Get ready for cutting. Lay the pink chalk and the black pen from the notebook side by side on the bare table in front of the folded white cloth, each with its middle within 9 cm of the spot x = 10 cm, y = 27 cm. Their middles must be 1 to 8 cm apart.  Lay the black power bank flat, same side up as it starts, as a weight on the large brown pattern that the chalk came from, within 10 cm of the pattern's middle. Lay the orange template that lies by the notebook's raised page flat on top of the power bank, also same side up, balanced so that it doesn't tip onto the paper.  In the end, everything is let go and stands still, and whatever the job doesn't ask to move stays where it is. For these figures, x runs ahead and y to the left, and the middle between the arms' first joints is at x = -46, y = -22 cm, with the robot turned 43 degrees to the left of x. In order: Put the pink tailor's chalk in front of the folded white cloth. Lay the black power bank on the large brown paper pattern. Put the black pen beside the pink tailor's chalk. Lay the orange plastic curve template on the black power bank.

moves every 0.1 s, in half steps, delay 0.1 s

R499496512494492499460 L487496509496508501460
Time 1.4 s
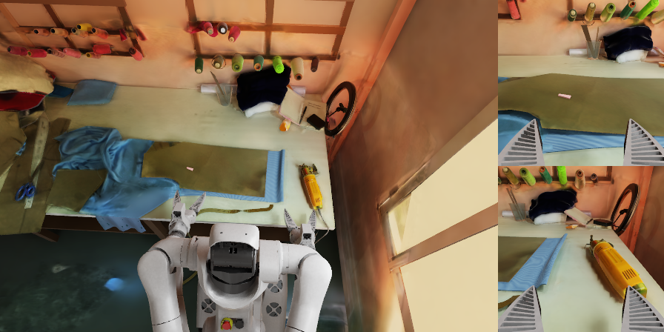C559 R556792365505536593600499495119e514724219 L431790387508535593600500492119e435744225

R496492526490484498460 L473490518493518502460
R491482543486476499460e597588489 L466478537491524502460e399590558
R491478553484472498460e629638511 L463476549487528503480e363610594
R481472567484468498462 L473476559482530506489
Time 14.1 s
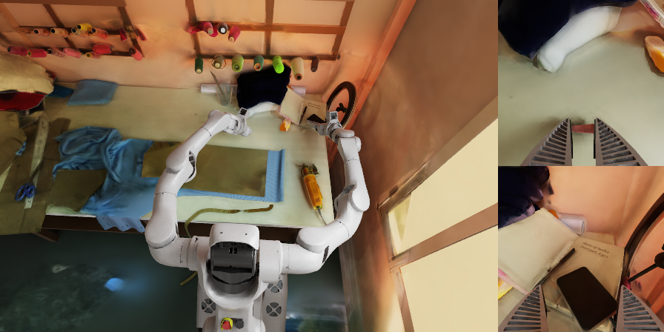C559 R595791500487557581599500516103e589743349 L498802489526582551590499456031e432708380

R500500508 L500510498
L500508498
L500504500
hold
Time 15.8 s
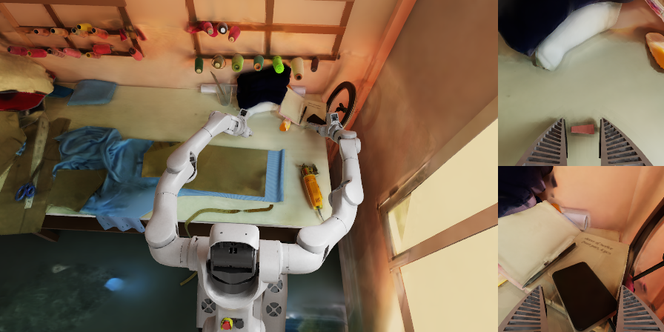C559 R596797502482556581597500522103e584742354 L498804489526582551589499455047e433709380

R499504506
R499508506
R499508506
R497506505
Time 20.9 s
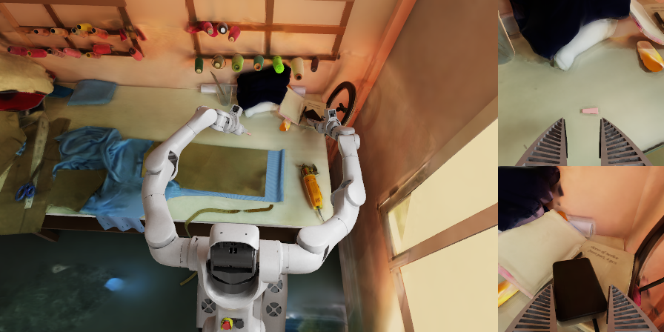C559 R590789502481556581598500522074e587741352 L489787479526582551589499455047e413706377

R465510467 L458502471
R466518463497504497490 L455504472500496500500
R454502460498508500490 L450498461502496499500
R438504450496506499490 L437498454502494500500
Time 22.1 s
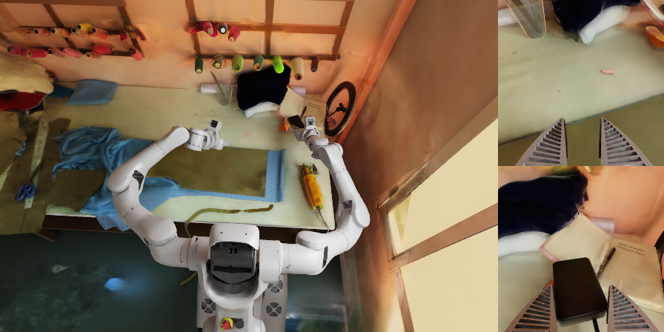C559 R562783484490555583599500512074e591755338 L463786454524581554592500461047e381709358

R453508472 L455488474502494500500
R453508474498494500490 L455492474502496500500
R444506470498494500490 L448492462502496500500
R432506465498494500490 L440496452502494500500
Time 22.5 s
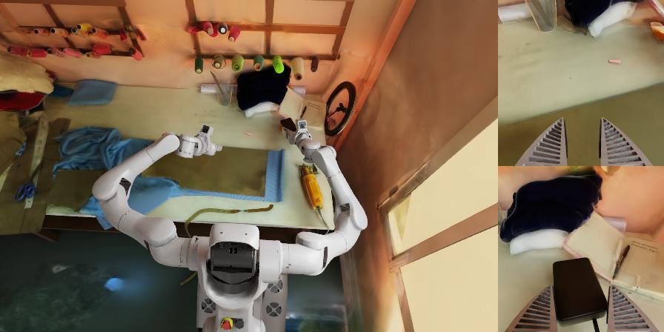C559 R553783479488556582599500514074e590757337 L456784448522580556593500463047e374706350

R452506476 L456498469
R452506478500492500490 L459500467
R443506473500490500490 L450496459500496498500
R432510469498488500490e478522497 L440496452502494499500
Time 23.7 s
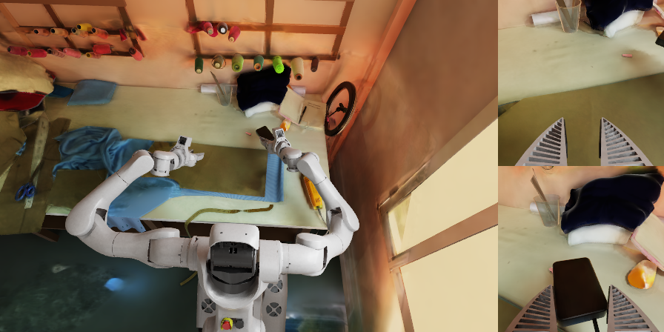C559 R519785465472556578594500533074e583764336 L435775431521575563594501467047e362711317

R454508478498490500490 L401542408490488500500e484588397
R454508478498490500490 L397542409490488500500e487574394
R436508474500486500490 L408542413492490500500e493560402
R425508469500484500490 L435544422492494500500
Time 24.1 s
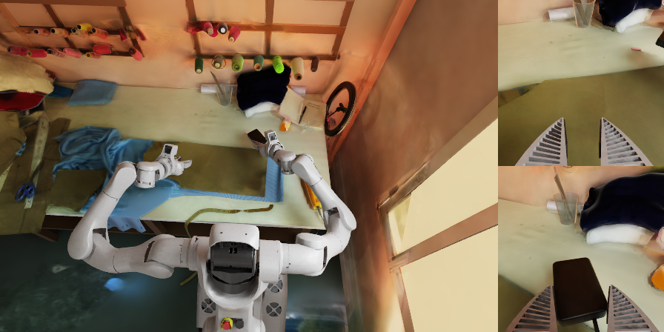C559 R508786460466556576592501540074e581765337 L419776417518575563596500472047e360723303

R453504482500490498490 L463526456
R453502482500490498490 L471512468
R438504474500488498490 L465500469e499496452
R427506470500486500490 L460504463500496500500e501494445
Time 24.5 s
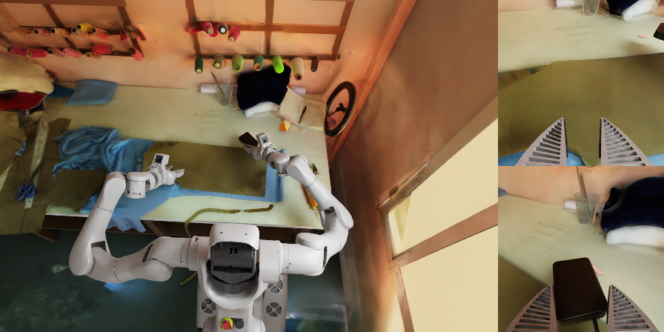C559 R499787457462556574589500546074e579766338 L413777411518576563596499474047e360729293

R453504480500490500490 L472518470
R453504480500490498490 L487514486
R440506475500488498490 L490504498
R427504470500486500490 L492502500e497468489
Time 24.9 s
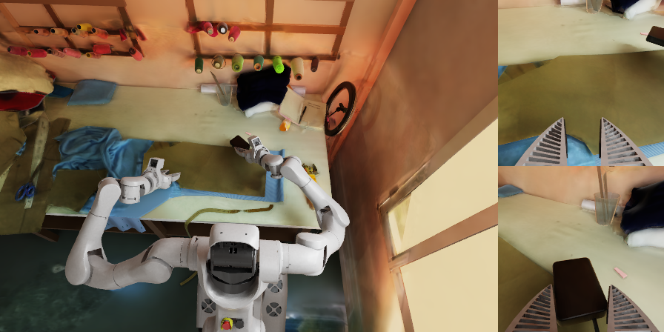C559 R488787453457556571585500552074e576767339 L410778406517576562597499475047e360728287

R453502482500490500490 L492502500e495462486
R453502480500490498490 L495512495
R442506475500488498490 L495500503
R429506470500486498490 L497496503e498468493
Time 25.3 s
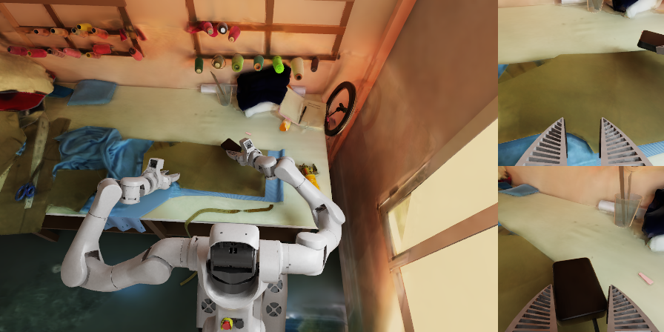C559 R475788447451556567580500559074e572767341 L409779406517577562597499475047e360724285

R455504483500490498490 L498496501e497462489
R453504482500490500490 L503506497
R442508477500488500490
R427508470500486500490 L501496504
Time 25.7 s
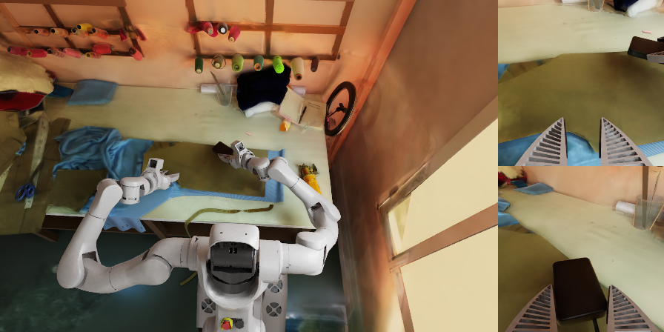C559 R466789444447556563577500564074e568767343 L408779406516577562597499475047e360721284

R431512473500488500490 L501496504e498470493
R436516474500490500490e477500509 L500496502e498468493
R451516480500492500490 L501508494
R466516489
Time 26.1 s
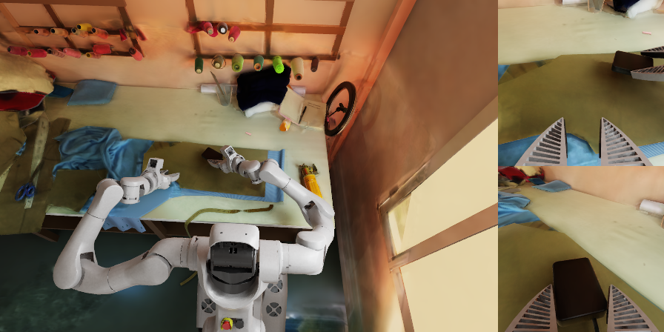C559 R453792438442556559571501570074e563768344 L409779406516577562597499475047e359718283

R472520489
R474520487
R480520489500498500490 Le499474496
R487514493 Le499472496
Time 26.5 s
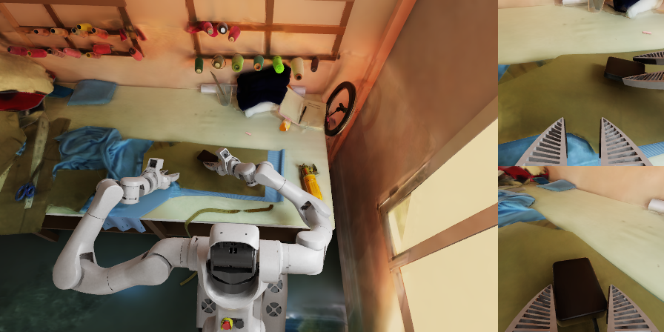C559 R448795437441556558570500571074e561769344 L408778407516576563597500475047e359717283

R490514491 L503510495
R492516492
R492516492 L500496502
R491514494 L500496502
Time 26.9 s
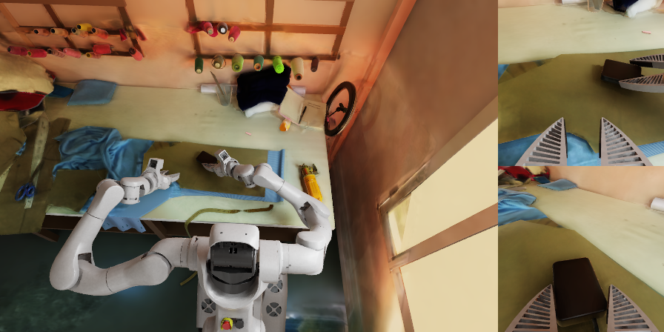C559 R447797436441556558570500571074e560770343 L408779406516577562597499475047e359715282

R489514493
R490514491 Le500480500
R492512492 Le500480498
R495508495 L501508496
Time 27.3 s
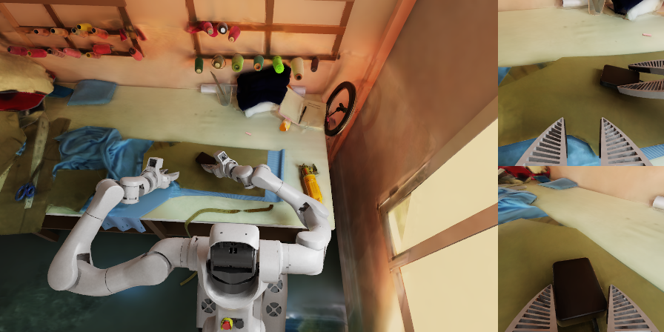C559 R445798436441556558570500571074e560770343 L408778406516576563597500475047e359713282

R497506495
R497506495
R497506495
R497504495
R499502498
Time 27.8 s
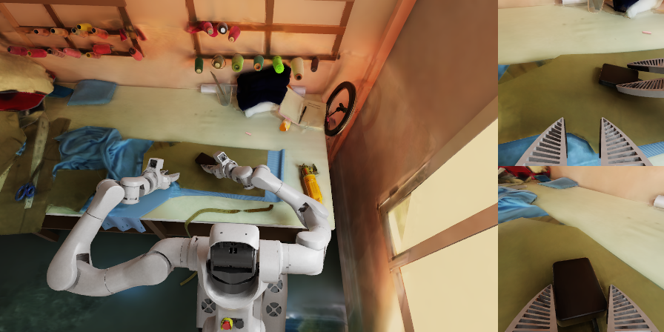C559 R445799435441556558570500571074e560771342 L408779406516576562597499475047e359712282

hold
hold
hold
hold
R500500500500500498518
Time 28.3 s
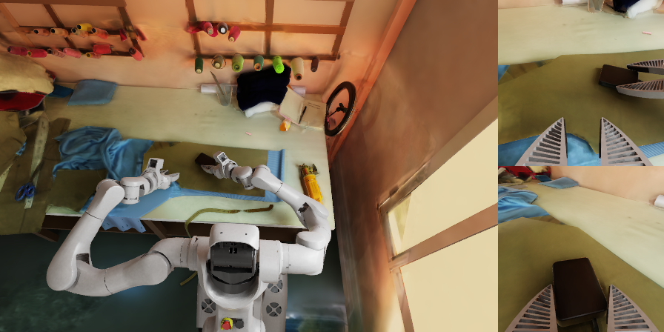C559 R445799435441556558570500571074e560771342 L408779406516576562597499475047e359712282

R500500500500500498518
R502502500500500500516
hold
hold
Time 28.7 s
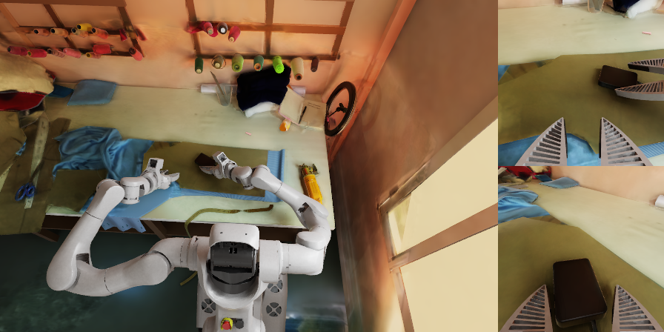C559 R445799435441556558570500572090e559771342 L408779406516576562597499475047e359712282

hold
hold
R500480500
R502460500
R522436512500504498500
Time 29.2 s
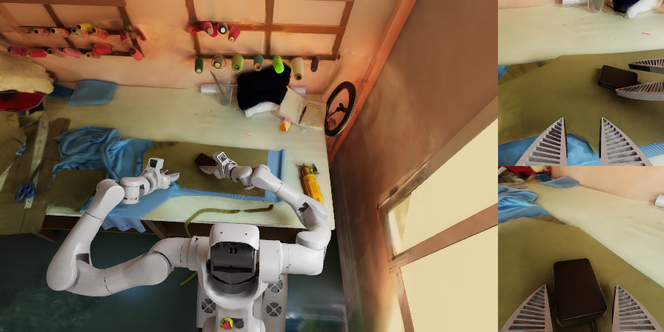C559 R445798435441556558570500572090e559770343 L408779406516576562597499475047e359712282

R541428518499506498500
R555452526499508498500
R565478530499510498500
R571492530497510497500
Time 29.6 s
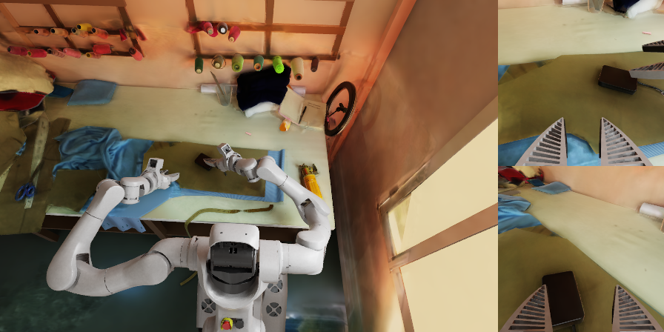C559 R453787439444558560573501568090e560767347 L408779406516576562597499475047e359712282

R545496517497506497500
R545498517497508497500e531480510
R560494525497510497500e539476508
R575490539499512498500
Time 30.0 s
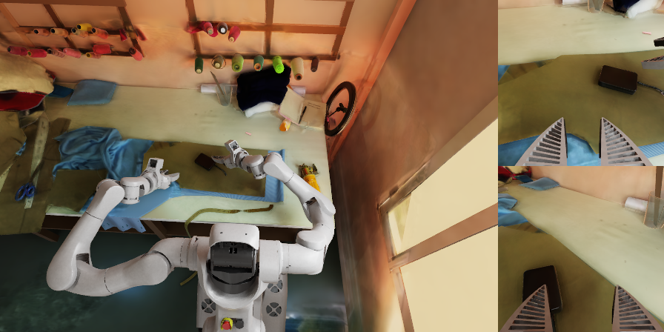C559 R465786443449561561577501563090e565764348 L408779406516576562597499475047e359712282

R549492527500508498500
R549496520499508498500
R560496525497510497500
R572494532497512497500e538474505
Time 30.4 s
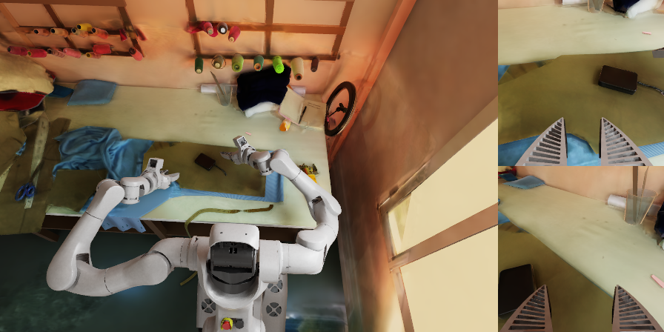C559 R476785448454562564581501558090e570761348 L408779406516576562597499475047e359712282

R547496520499506498500e534476504
R551492525500508498500
R559494527498510500500
R570492532496512499500
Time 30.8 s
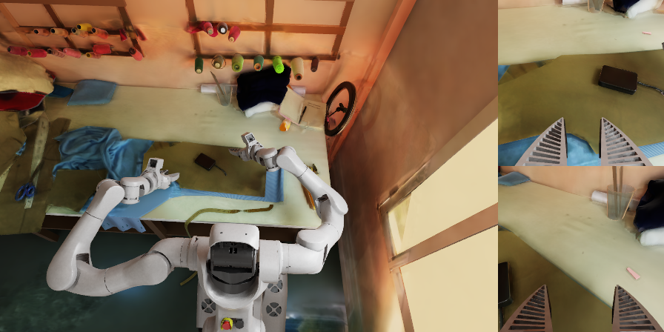C559 R485785452458563565584500554090e575758348 L408779406516576562597499475047e359712282

R547494520498508500500
R549494520499510498500
R559494527499512498500e526478502
R570494532499514498500e531474501
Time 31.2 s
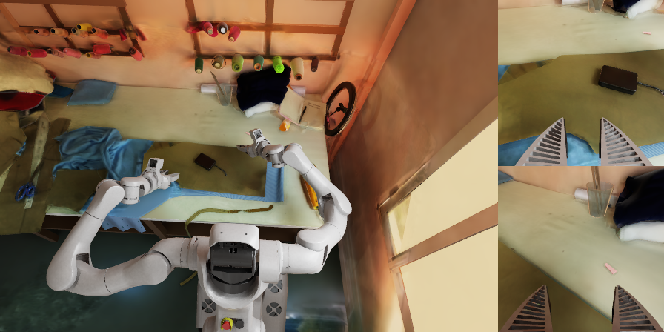C559 R497785457464565567588500547090e578756348 L408779406516576562597499475047e359712282

R550490525500510500500
R548492522500512500500
R559492527500514500500
R570492532500516500500
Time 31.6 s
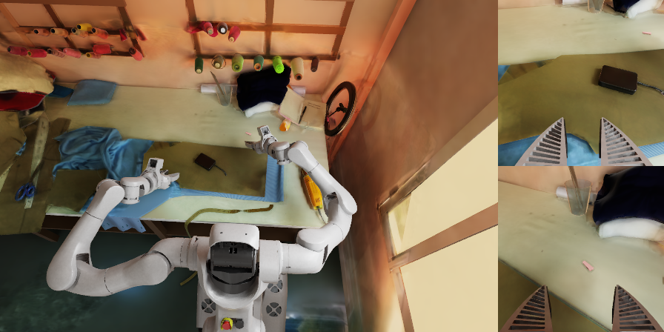C559 R507784461469566569591500541090e581753348 L408779406516576562597499475047e359712282

R544494521500512500500
R544494521500512500500
R557492527502516500500
R570490534502520500500
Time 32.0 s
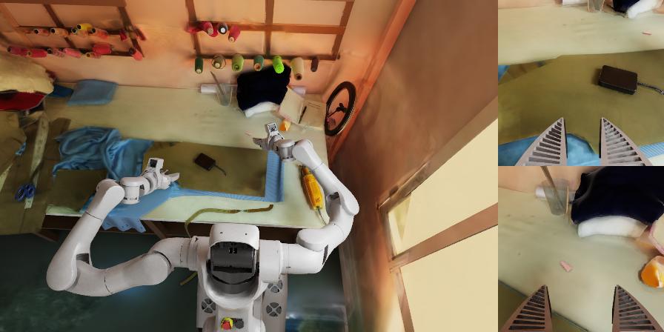C559 R519783467478566572595499531090e583752348 L408779406516576562597499475047e359712282

R545498519500512502500
R545498519500512502500
R557494527501518502500
R568494531502522500500
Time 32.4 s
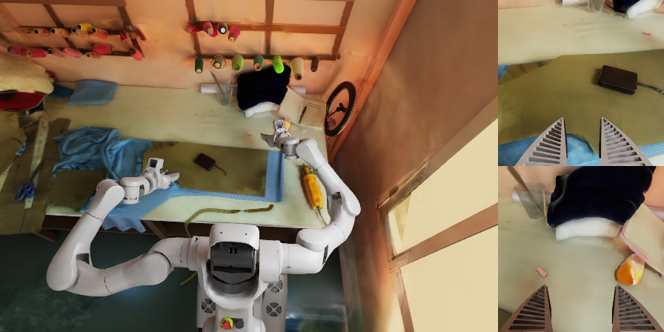C559 R530783472485565574598499520090e584752347 L408779406516576562597499475047e359712282

R543498519502514500500
R540498522501512502500
R556500530501518502500
R567498537504522501500
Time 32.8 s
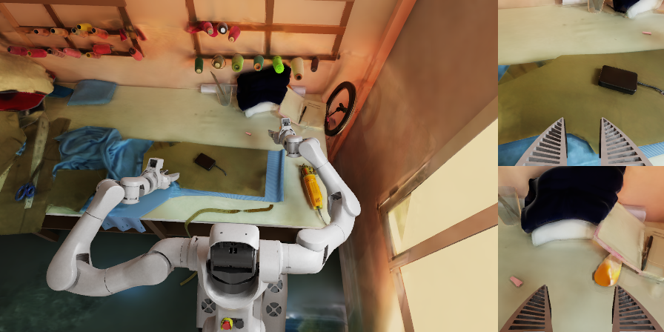C559 R539784476492565576599500511090e584752347 L408779406516576562597499475047e359712282

R541494525504514501500
R538498528502514500500
R554504538502518500500
R559504545504520501500
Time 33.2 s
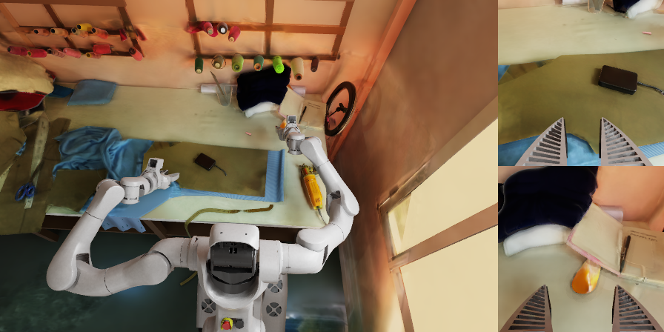C559 R549784482501564577600499499090e582752349 L408779406516576562597499475047e359712282

R534500529502512500500
R530504530502512500500
R543508544502518500500
R549512551502520500500
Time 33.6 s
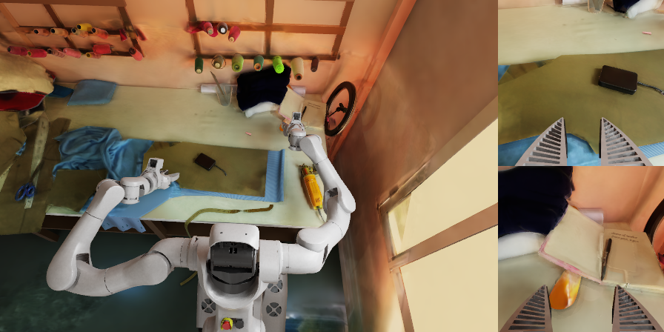C559 R559786490511563577599499487090e579752351 L408779406516576562597499475047e359712282

R527502533504512501500
R519502530503510503500
R522508534502512500500
R522508534502512500500
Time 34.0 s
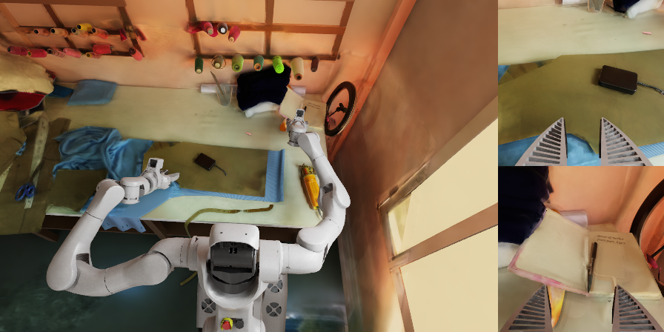C559 R566789497519562577597499477090e574750355 L408779406516576562597499475047e359712282

R515502531502508500500
R513502524502506500500
R510500519502506500500e472498512
R508500516e473500510
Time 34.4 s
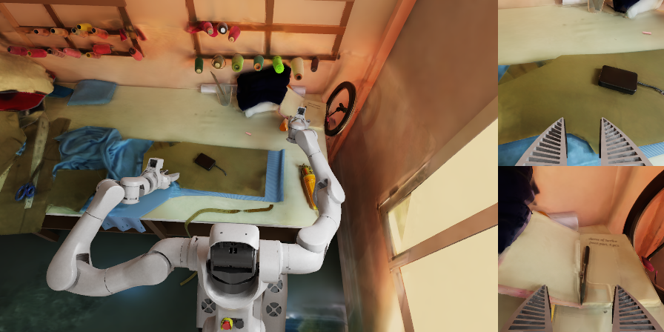C559 R571790502524561576596499471090e569749358 L408779406516576562597499475047e359712282

R500510510500502502500
R501510506
R504502509501504502500
R505498512
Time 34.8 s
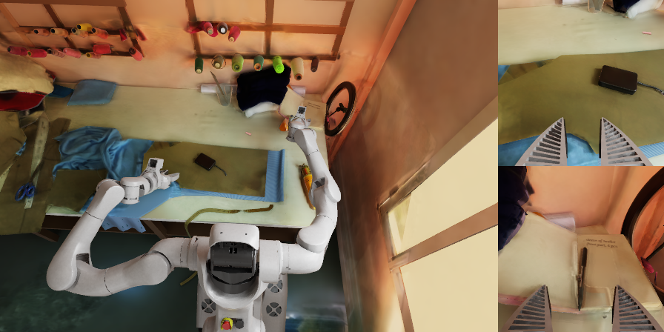C559 R572791504525561575595499469090e565749360 L408779406516576562597499475047e359712282

R503498511
R502498509500502500500
R501496506
R499496504
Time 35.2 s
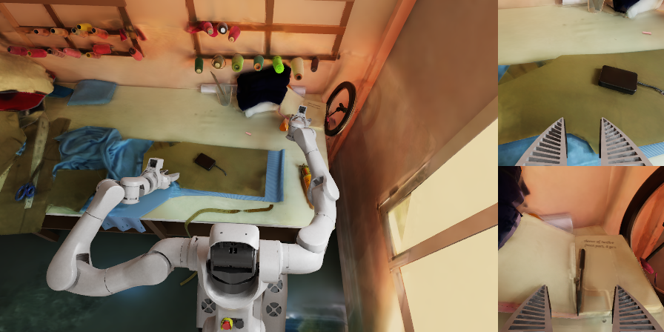C559 R573792506526561575594500467090e564748361 L408779406516576562597499475047e359712282

R500496502
hold
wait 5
R501502502500502500460
R501506506500504500460
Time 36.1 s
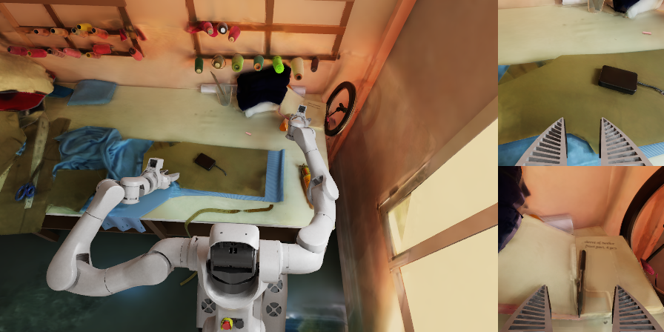C559 R573792506527561575594500467071e563747361 L408779406516576562597499475047e359712282

R500508508500504500460
R498506508500504500474
R496506507500502500483
R496506507500502500500
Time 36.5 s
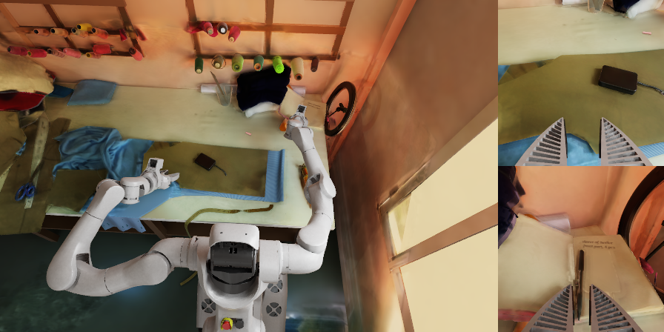C559 R573793508529560574593499464019e560746363 L408779406516576562597499475047e359712282

R498506508500504500500
R496504507
R494506507
R497508505501502502500
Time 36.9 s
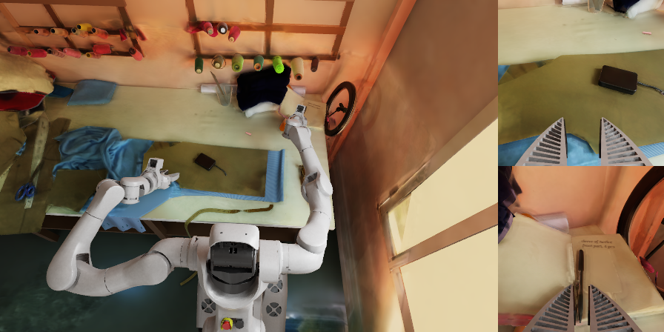C559 R573794509531560573592499462019e557745364 L408779406516576562597500475047e359712282

R497508505
R497506503
R497506503
R497508503
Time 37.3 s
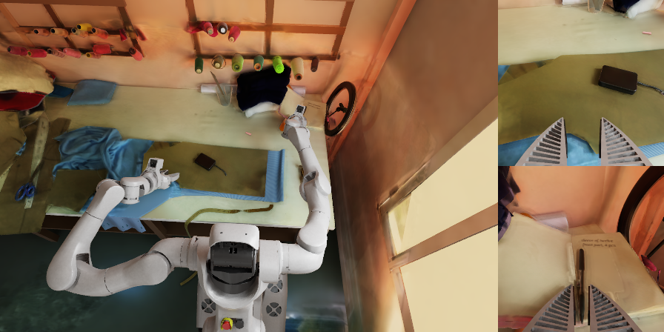C559 R573796509531560573592500461019e555745364 L408779406516576562597500475047e359712282

R497508503500502500500e481498503
R497508503e483498504
R490514500
R496512499
